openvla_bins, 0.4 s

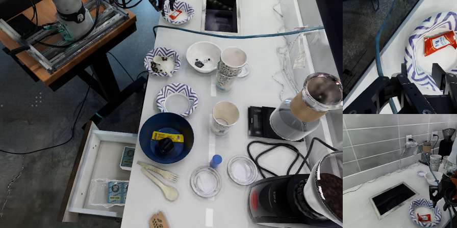R -18 -457 966, 12 35 93, 83 -55 10, 42. Camera 723, 0 -46 -89

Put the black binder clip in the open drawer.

155 161 78 122 107 52 121
